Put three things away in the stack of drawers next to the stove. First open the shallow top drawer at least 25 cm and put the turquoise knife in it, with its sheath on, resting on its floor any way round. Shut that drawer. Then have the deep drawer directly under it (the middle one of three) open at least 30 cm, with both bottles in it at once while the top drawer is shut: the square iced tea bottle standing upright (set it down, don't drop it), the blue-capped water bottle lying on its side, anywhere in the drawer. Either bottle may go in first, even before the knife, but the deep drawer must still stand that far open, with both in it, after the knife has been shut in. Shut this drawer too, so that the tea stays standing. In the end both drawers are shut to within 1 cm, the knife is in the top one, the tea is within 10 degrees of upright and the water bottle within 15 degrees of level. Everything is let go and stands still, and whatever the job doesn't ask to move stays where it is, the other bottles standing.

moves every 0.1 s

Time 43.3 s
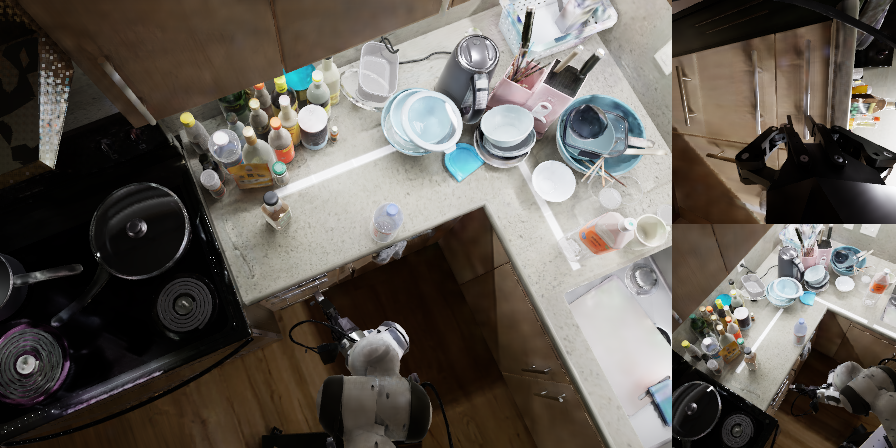C577 R490891285443531576488405530030e523752217

R500533486486497495505
R497541492485497495505
R495548497485497495500
R495538499488497497500
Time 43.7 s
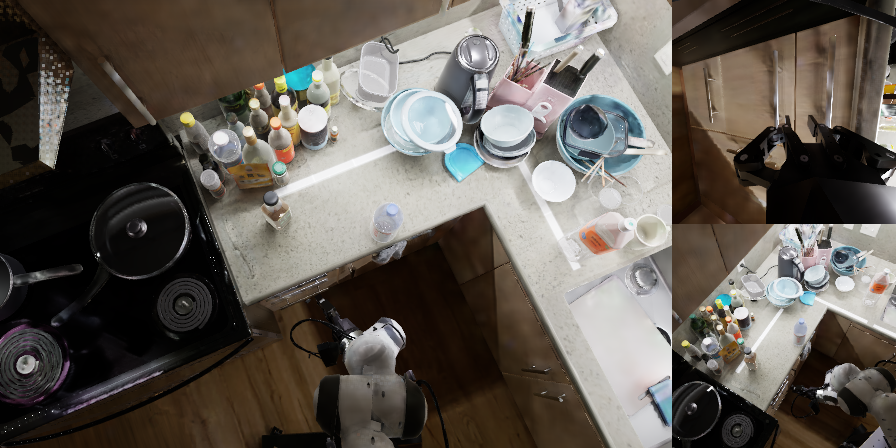C577 R491903283444542571482410540035e521757218

R490537505489498497500
R488538511490498497500
R488533512491498498500
R482531518492499498500
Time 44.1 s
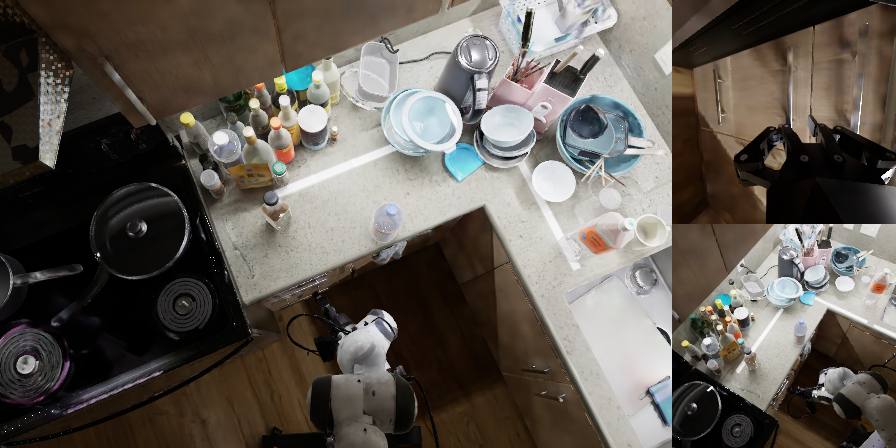C577 R489911285444547568480412544035e518764218

R478529522494499499500
R477527523495499499500
R478525523495500499500
R485519515495500499495
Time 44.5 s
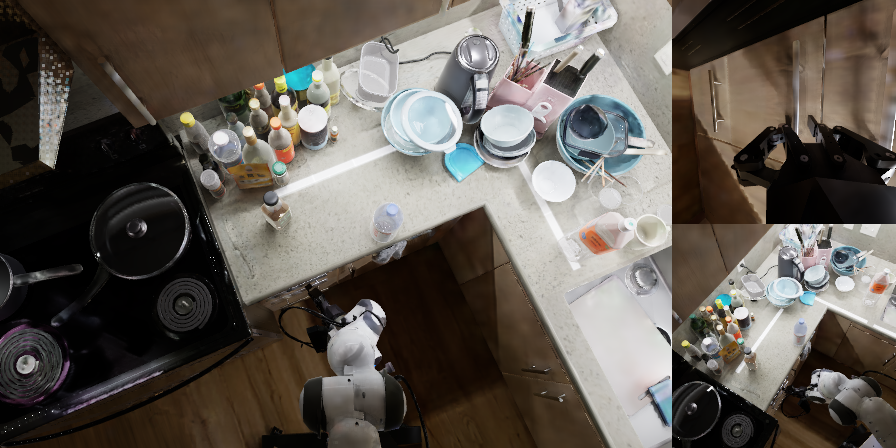C577 R482919292443548567480413545034e514773217

R491512508496500499495
R497507503496501499500
R500504500496501499500
R500502499495501499500
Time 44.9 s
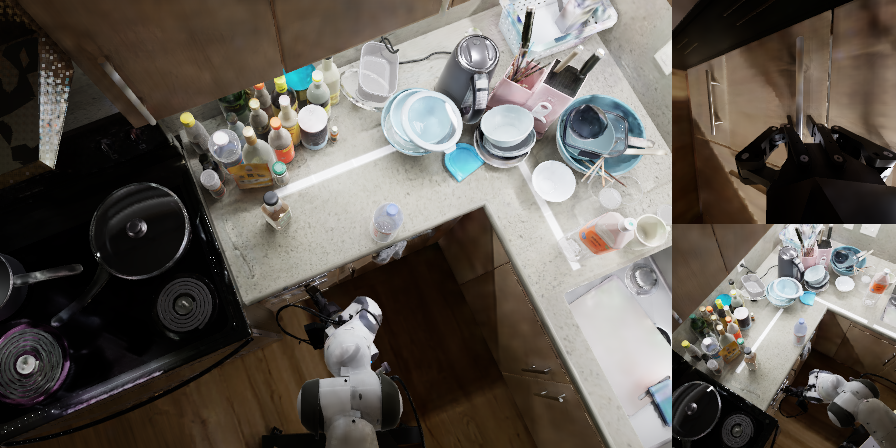C577 R481921294443548567480413545030e513777216

R500501498495501499500
R499500498496500499500
R498498498
R499497498
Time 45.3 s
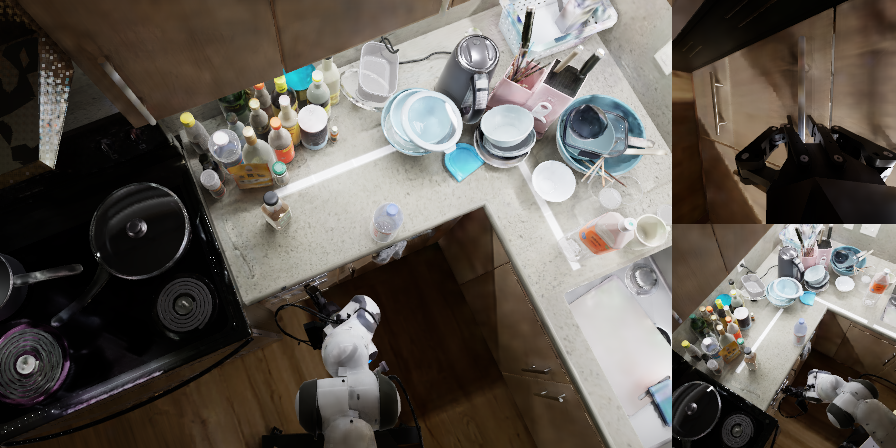C577 R480922294444551566480415548030e512777216

R500497499
R501496499500500499470
R502497499500500499470
R501498497500500500474
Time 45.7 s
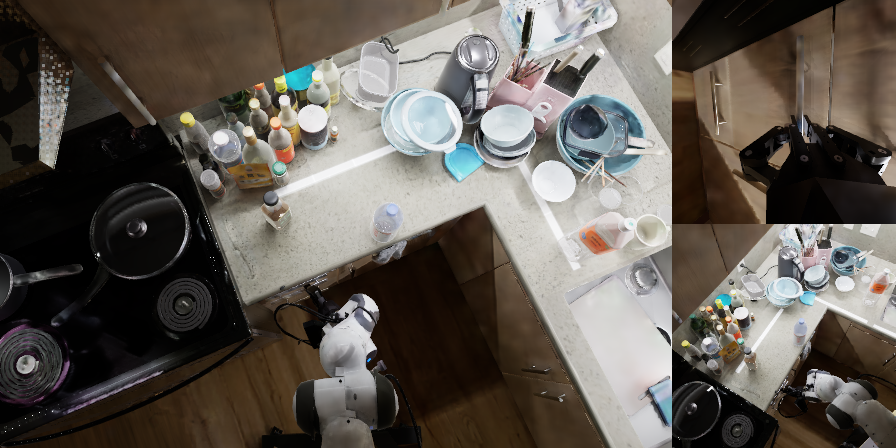C577 R480921295444551565479415549015e510776216

R501498497500500500483
R501499496500500500488
R501499496500500500488
R501499496500500500488
R501499496
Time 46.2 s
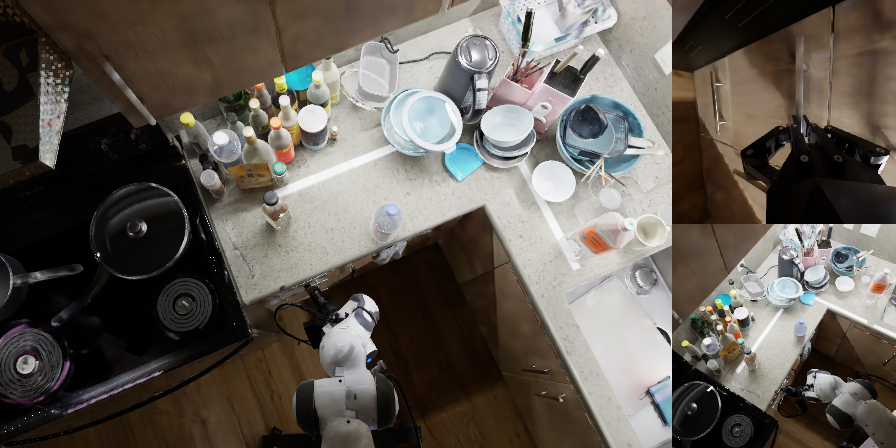C577 R481921294444551565479415549013e510776216

R500499497
hold
hold
R504500490498500499490
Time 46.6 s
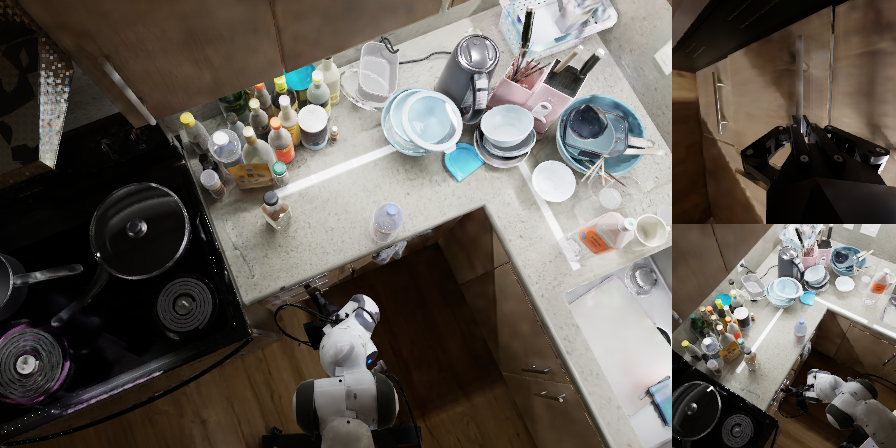C577 R481921293445552565479416550013e510775217

R508500479495499498490
R513500466491499496490
R518500456488499495490
R520500452486499494490
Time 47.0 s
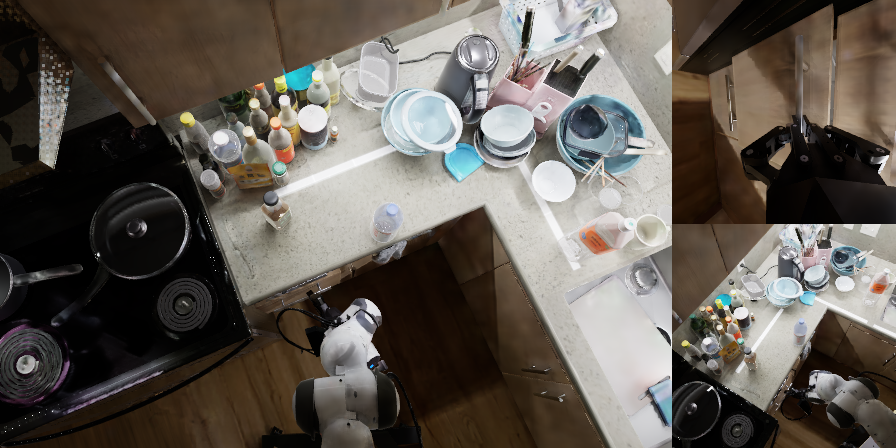C577 R484921286446557562477420555013e511770217

R521500448485499494490
R522500446484499494490
R522500446484499494490
R522500446484498494490
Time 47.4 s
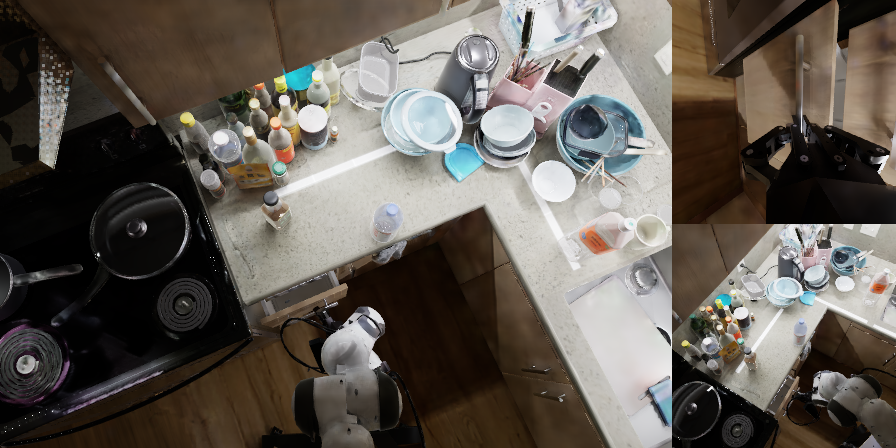C577 R490921273451568554472429564013e511763218

R521500446485499495490
R521500447485499495490
R521500447486499496490
R521500447486499496490
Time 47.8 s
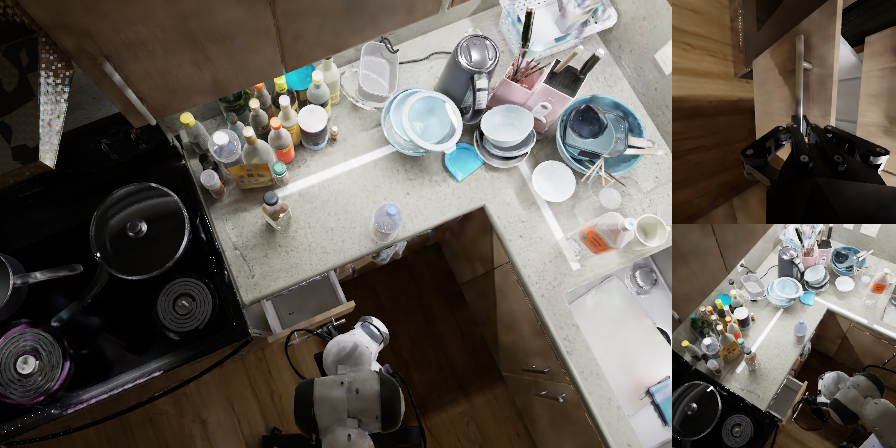C577 R496921258455576546469438572012e511757218

R520500448487499497490
R520500448488499497490
R520501449488499497490
R519501449489499498490
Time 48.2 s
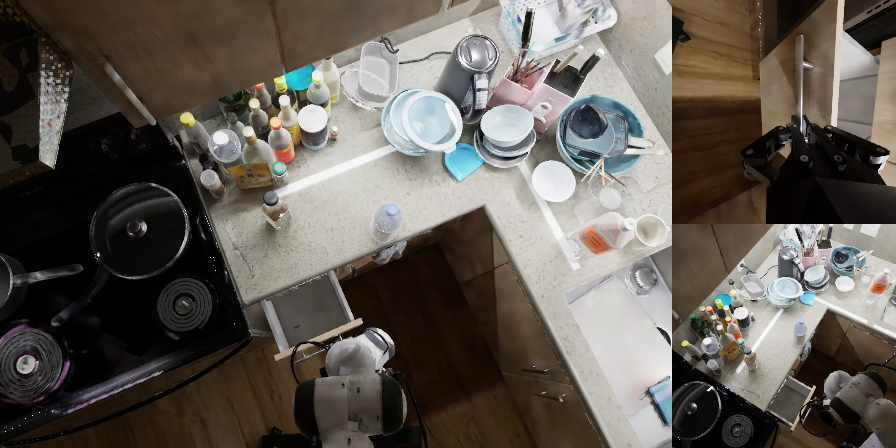C577 R502921246457581540467445577012e512754218

R519501450489498498490
R519501450490498498490
R519501450490499498490
R519501450490499498490
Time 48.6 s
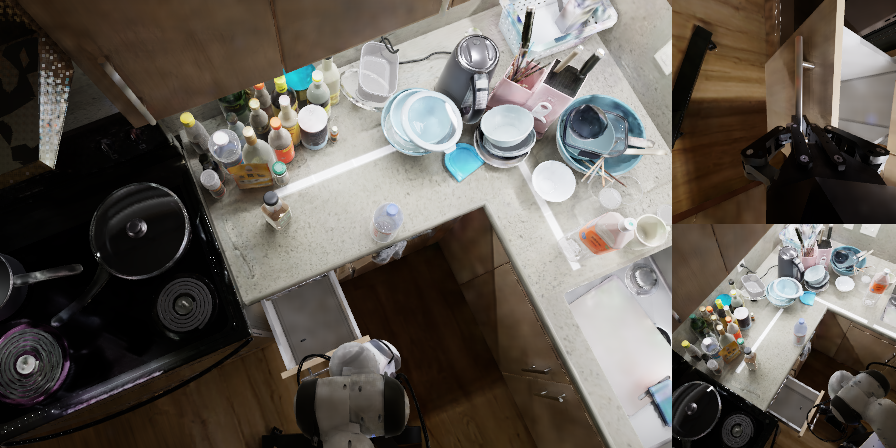C577 R508921232460585533466453581012e513752218

R518501453491498498490
R516501458492498498490
R511501467493498499490
R509501474494498499490
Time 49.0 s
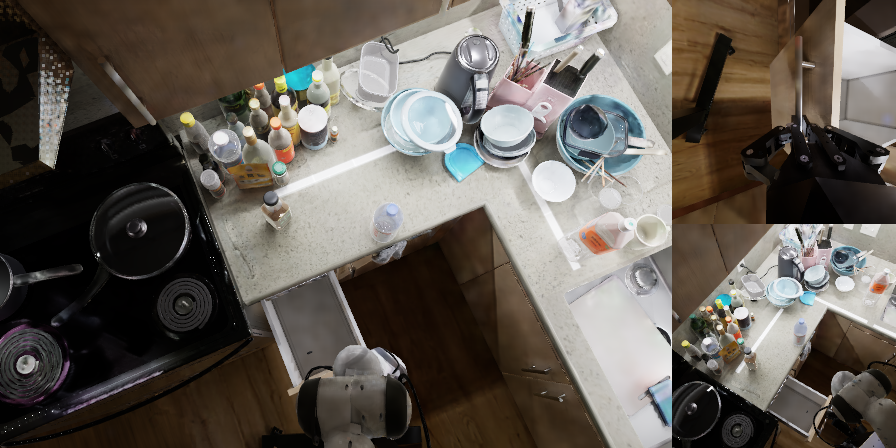C577 R514921218463589526465460585012e514751218

R506501480495498500490
R504501484496498500490
R503501487497498500490
R500501494497498501490
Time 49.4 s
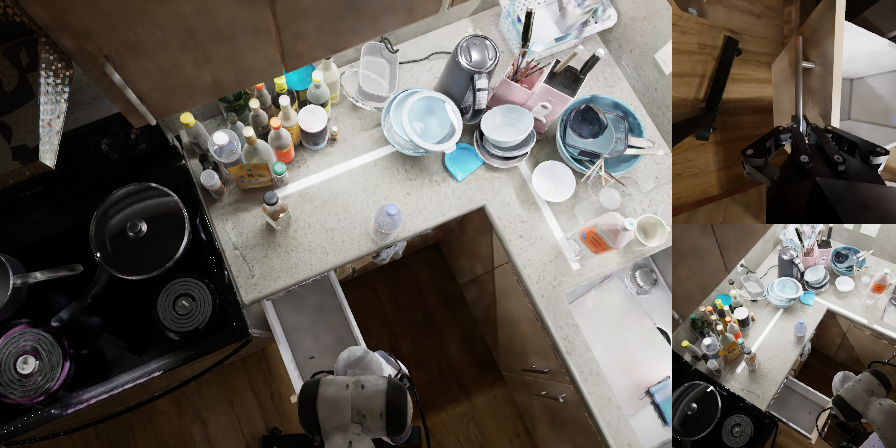C577 R516921213464590524465463586012e514751218

R497501500498498501490
R495501505498497501490
R494501508498497501490
R493501510498497501490
R493501510498498501490
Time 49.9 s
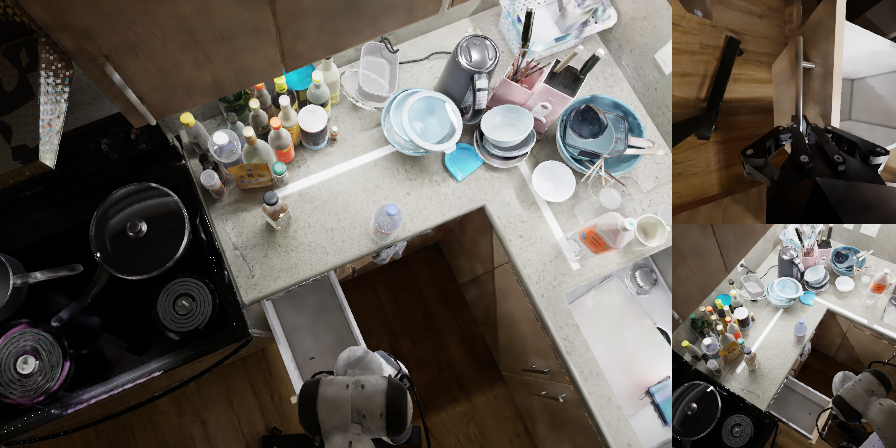C577 R516921213464590524464463586012e514751218

R493501510
R493501510
R493501510
R493501510
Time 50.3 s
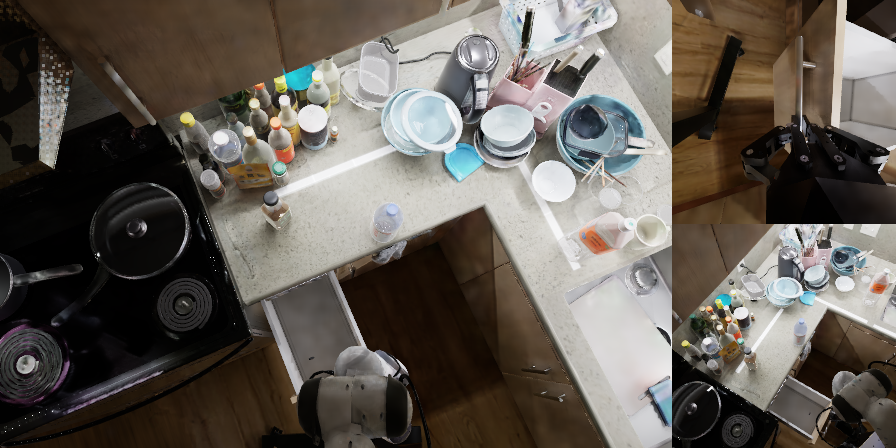C577 R516921213464591523464464586012e514751218

R493501510
R494501510
R494501510
R494501509
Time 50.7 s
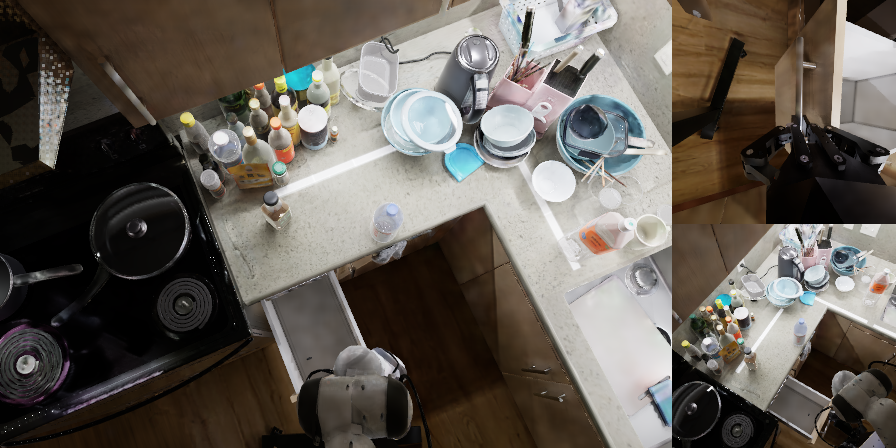C577 R516921214464591520463466586012e514751218

R495501507
R496501505
R497501502
R498501500
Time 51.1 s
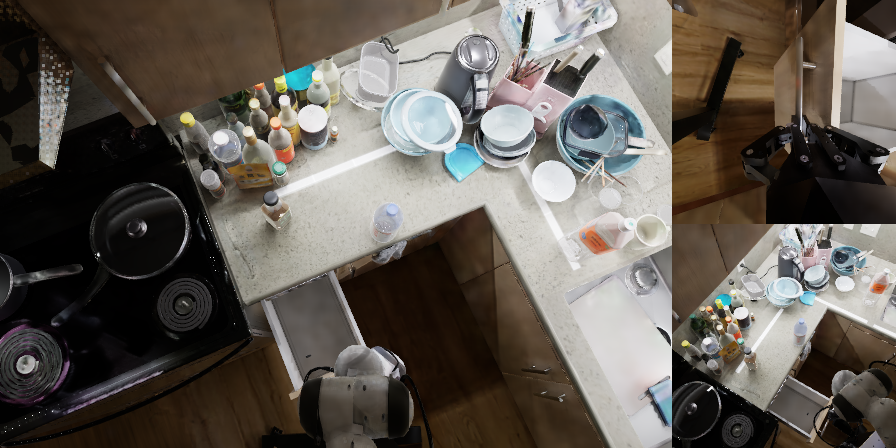C577 R515921216463591521463465586012e514751218

R499501498
R499501498
R499501498
R499501498
R499501498
R499501498
R499501498
R499501498
R499501498
R500499498500500500518
R501498498500499500518
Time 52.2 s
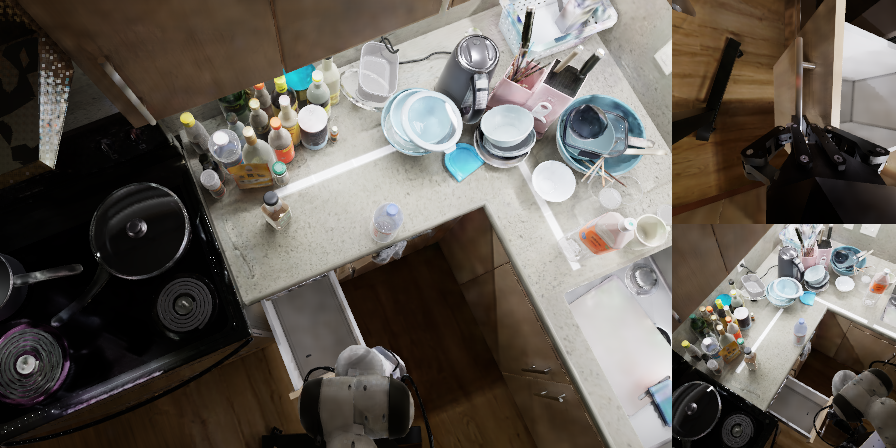C577 R514921216462590522464464586017e515751218

R505487496500499500518
R517477491499500498509
R528457496500498497500
R535440501501496496500
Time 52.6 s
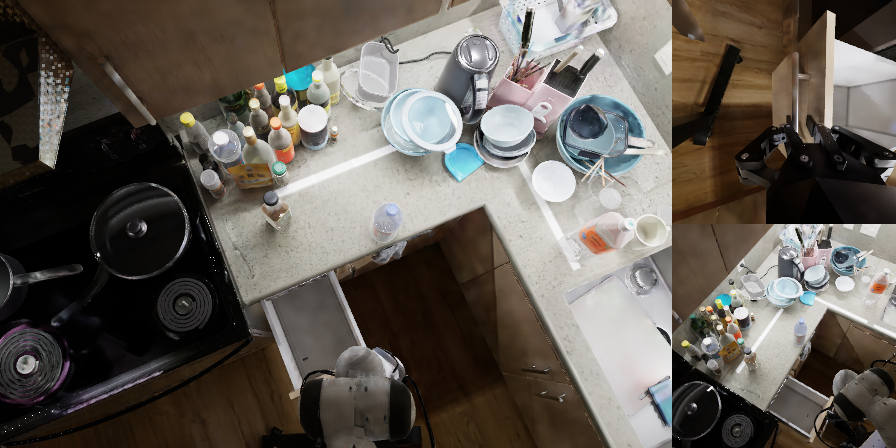C577 R512916215459589521462463585031e515746217

R534430517502492496509
R529425531504489496509
R524425541504486495512
R522427544504485493506
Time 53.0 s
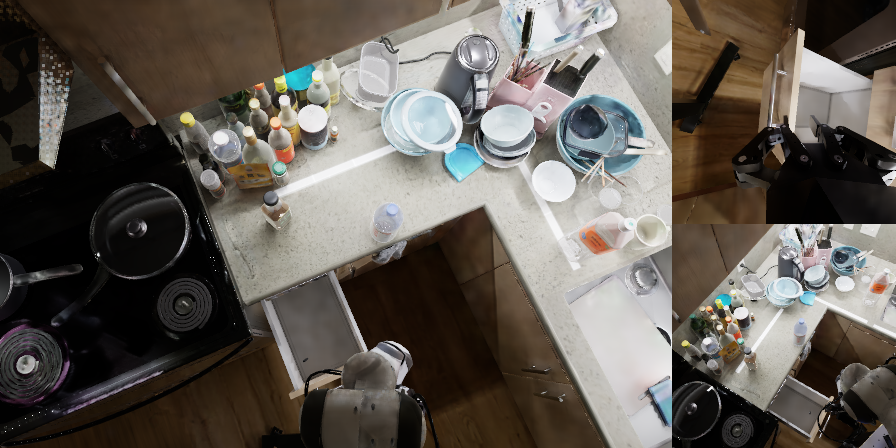C577 R515897225455587521452457577043e516729212

R523430544505485490508
R524432543505486488500
R525434542506488486500
R526434542507489485500
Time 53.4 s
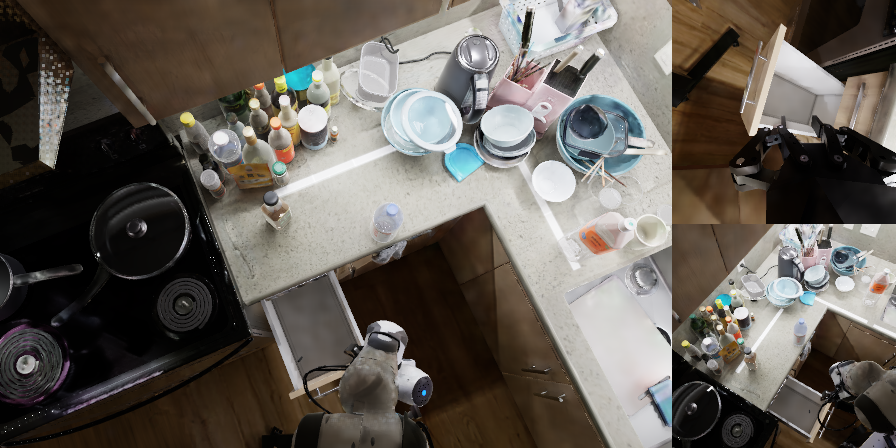C577 R518878240457588520439455565049e515713204

R528435543508491483500
R530435544509492482500
R530435545510493482500
R530434545511493482500
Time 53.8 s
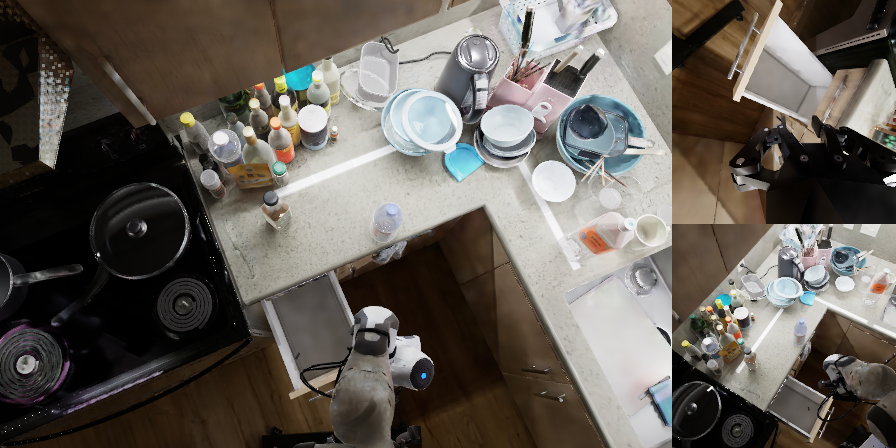C577 R521863253464590524428457554049e512703196

R530434545511493483500
R529434546511493483500
R529434548511493483500
R529434551512494483500
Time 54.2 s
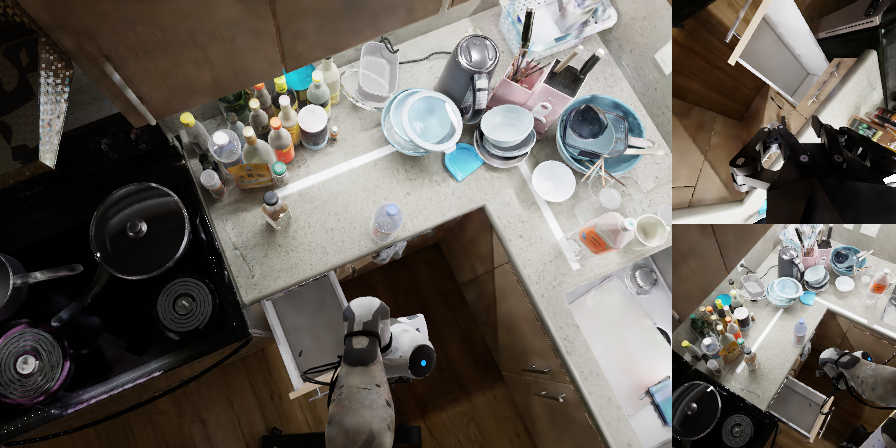C577 R526845266473591531417461541049e511694187

R529435553512494483500
R529435554513494483500
R529435554513494483500
R528435555513494484500
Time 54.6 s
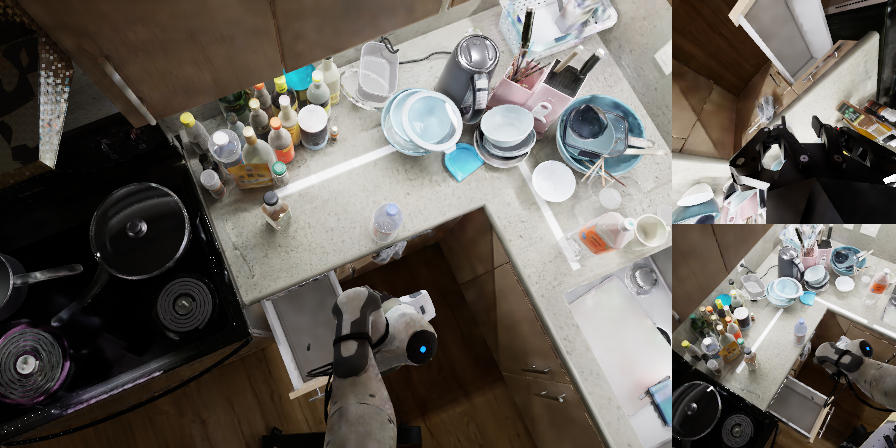C577 R530827280481590539409469528049e511690180

R528435556513494484500
R527435558514494484500
R527437561515493483505
R525439564515493483505
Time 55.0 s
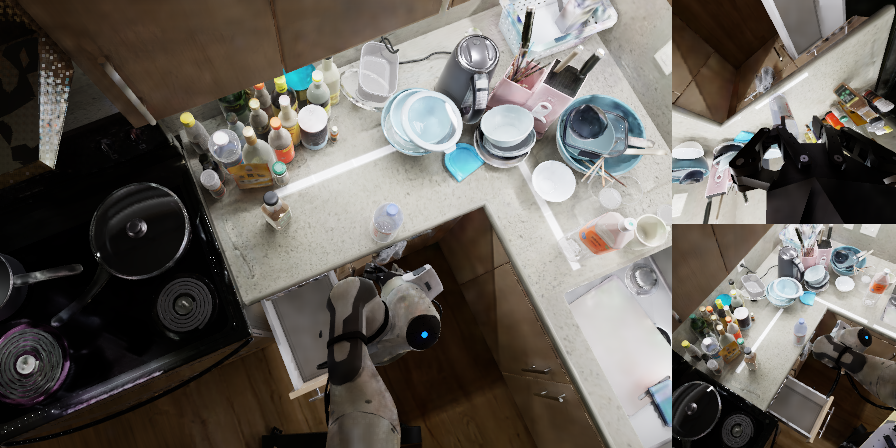C577 R535807297489586549403479514052e511688177

R522452558514493484510
R520465551512494485507
R519478542510495486505
R518487537508496487500
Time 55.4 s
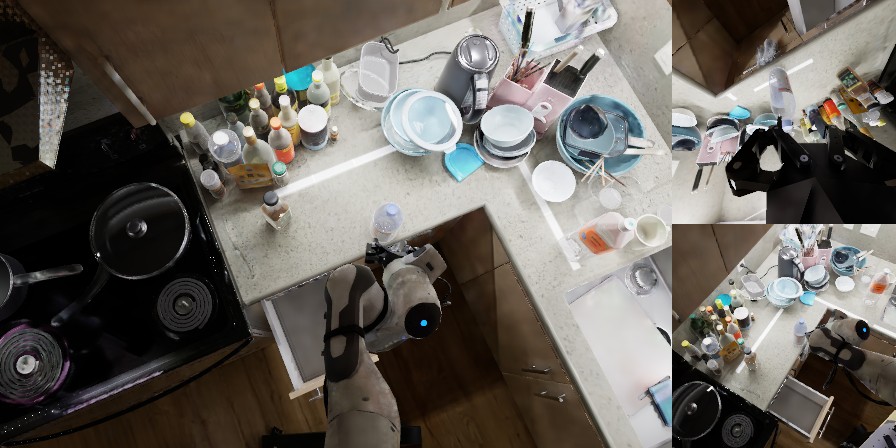C577 R537796308493582557401488505061e511688178

R516491533507497489500
R516493528506499491500
R516494526506500492505
R516494524506500493505
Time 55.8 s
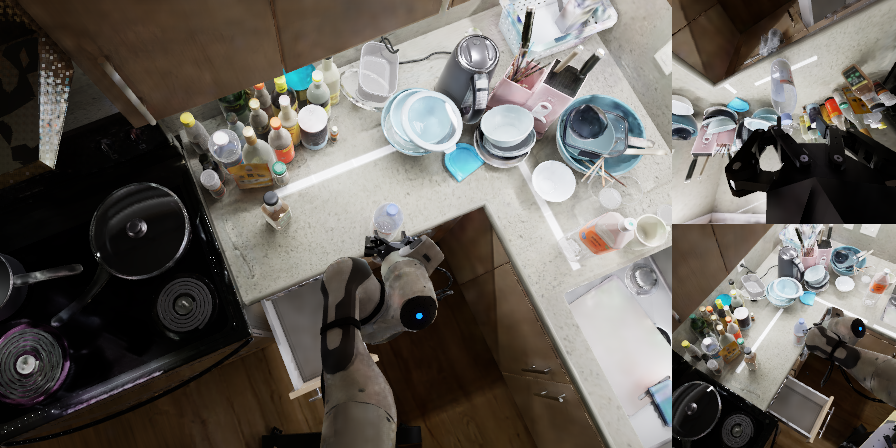C577 R537796313494581559400492501062e510690181

R516495524506500493500
R515495524506500493500
R515495524507500493500
R515495522506500494500
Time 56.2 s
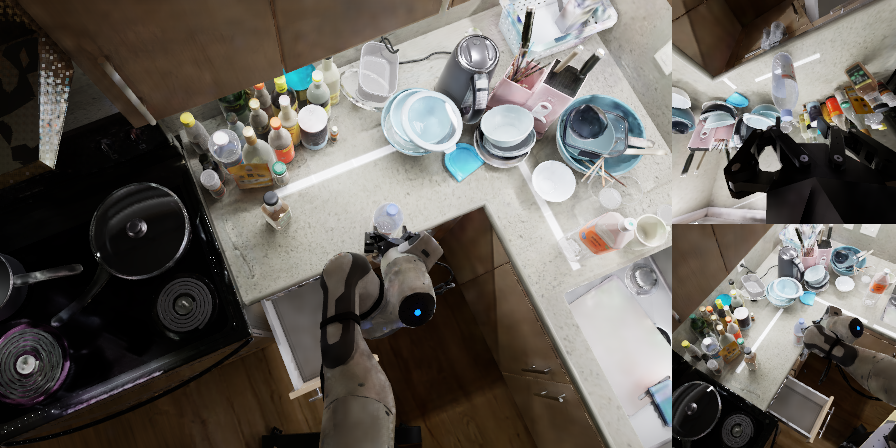C577 R537795316495579561400496498066e510691183

R515495519505501495500
R515495516505502495500
R514495514504502496500
R514495513504502496500
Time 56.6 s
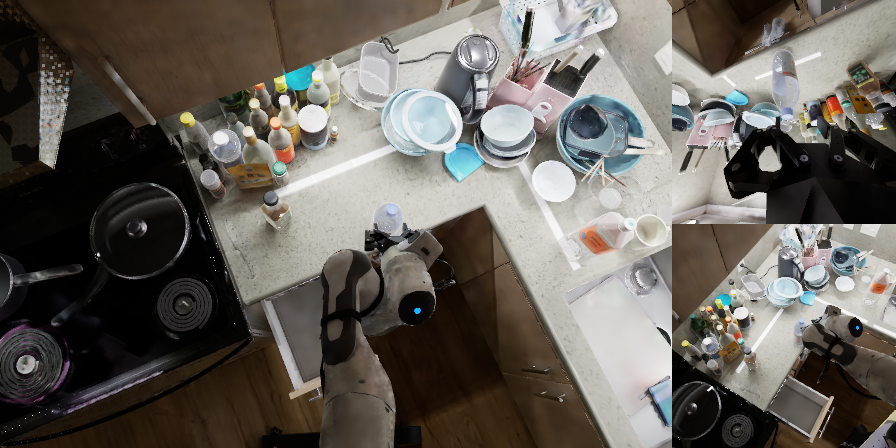C577 R538795317496579562400497498066e510692184

R514495513504502496500
R512497511503502496500
R508499508502501497500
R504500504
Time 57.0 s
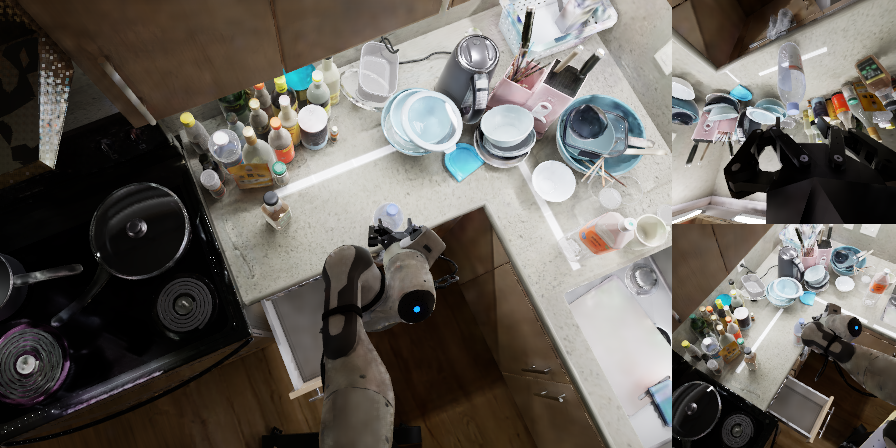C577 R541794320499577564400500499066e510693185

R502500501
hold
R500498498
R499498498
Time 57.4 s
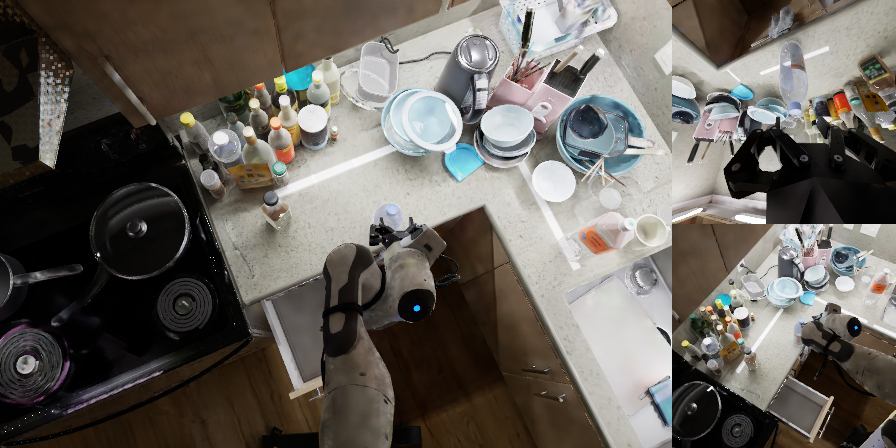C577 R542794321500577564400501499066e510694186

R498499498
R498499498
R497499498
R498499498
R498499498
R498499498
R499499498
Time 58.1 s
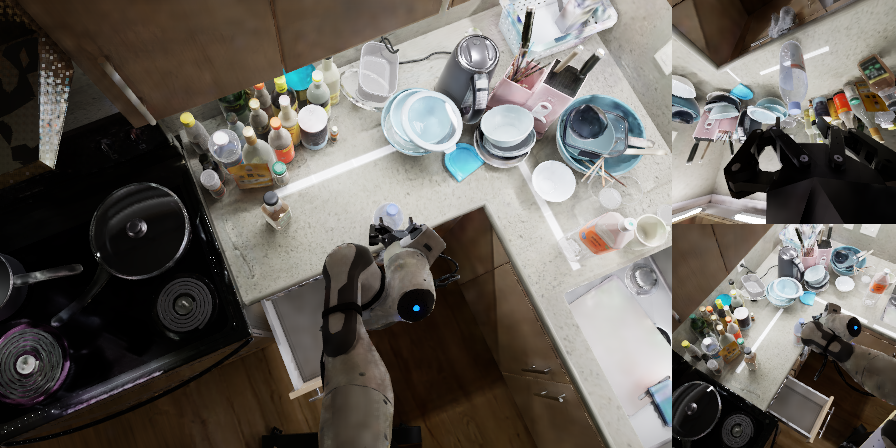C577 R541794321500577564400501499066e510694186

R499499498
R500499498
R499499498
R499508505
R498517512
R498529522500500501493
R499539532500500500493
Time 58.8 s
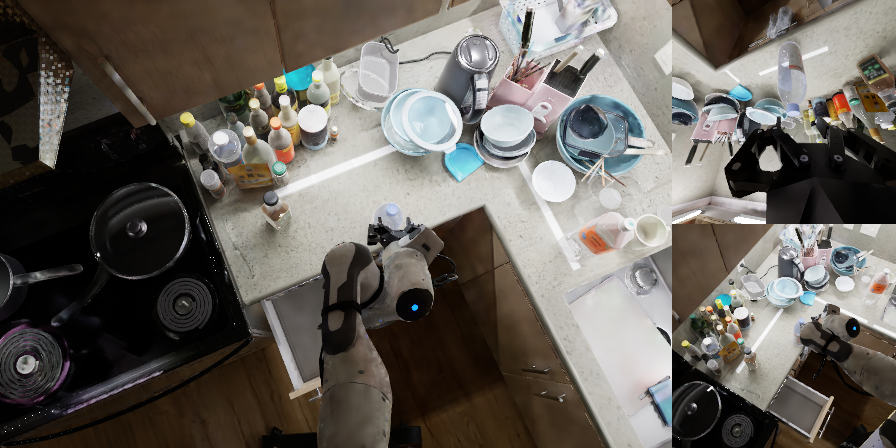C577 R540797322499577564400500499061e510695188

R502535532500500500495
R505534532
R506531532
R506522526501501500489
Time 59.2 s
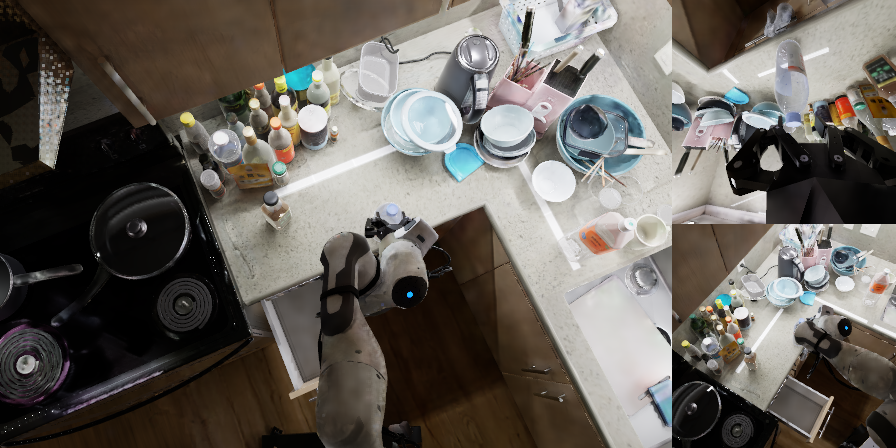C577 R539805328499578563400500499057e509701195

R506515521502501500489
R505510515502501500493
R504506512
R505505510
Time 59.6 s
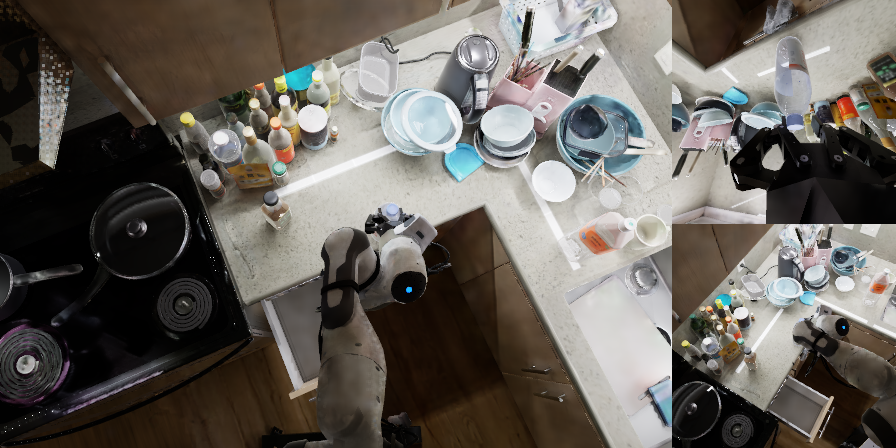C577 R540807330499577564400500499048e509704197

R505505509
R505506508
R504505505
R501503503
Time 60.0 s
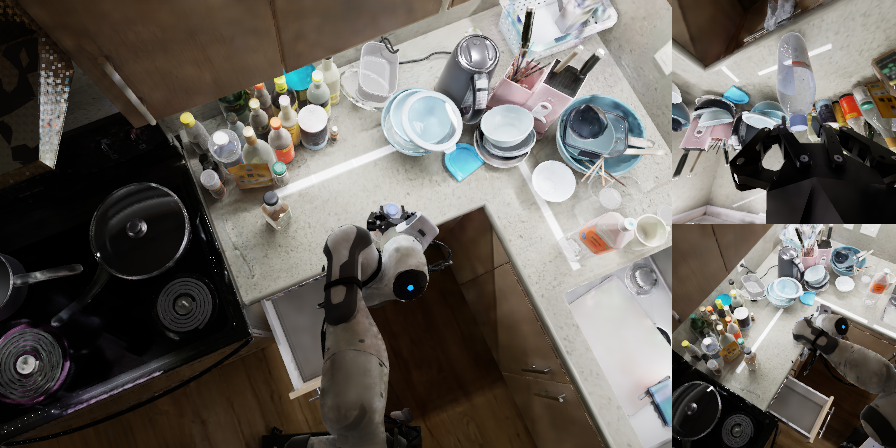C577 R541808332500577564400500500048e510706199

R499501502
R498499500500499500460
R499498499500500500460
R500498498500500500460
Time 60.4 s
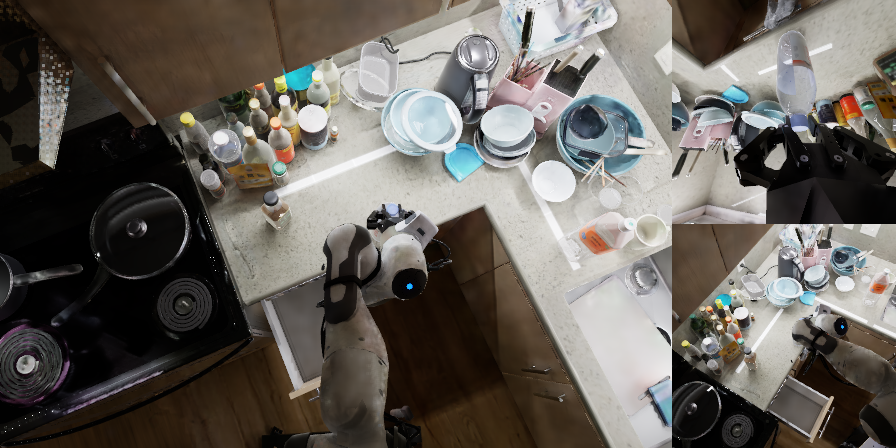C577 R541809333500576565400500499032e510706199

R500499498500500500465
R500499498499500500471
R500499498499500500471
R500499498499500500471
R499499498
R499499498
R499499498
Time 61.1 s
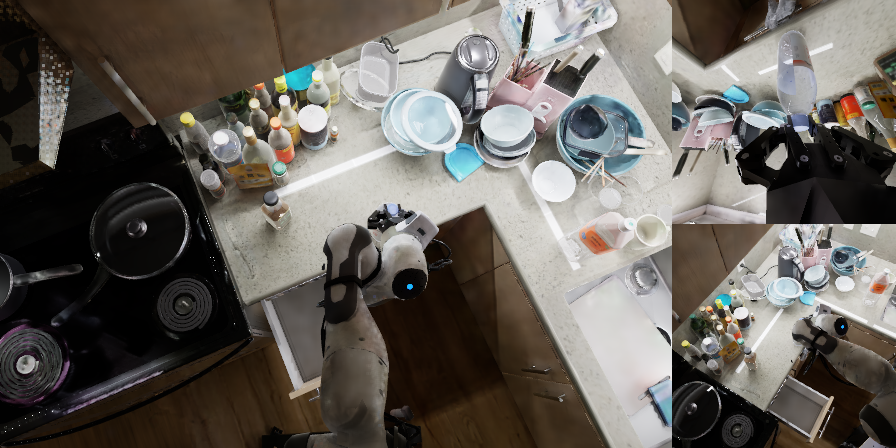C577 R541809333500576565400501500029e510706199

R498499498
R498488497
R497477497
R497468496
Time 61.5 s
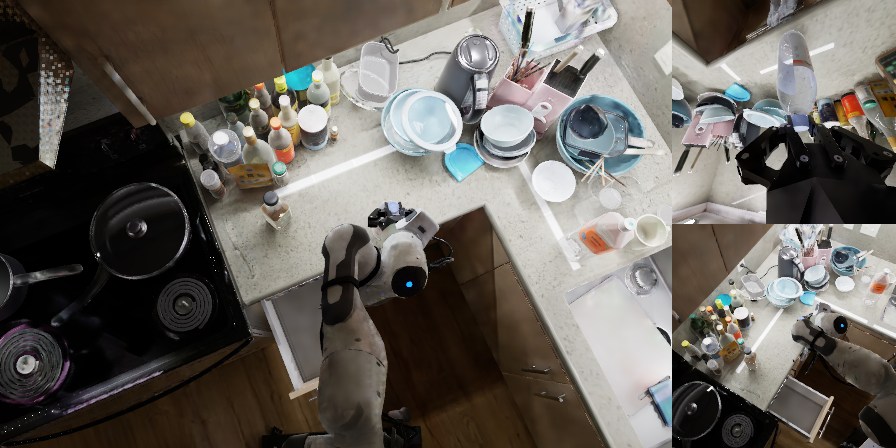C577 R542805334501576565400502500029e509705198

R497464494
R497474492
R497486491
R497497491
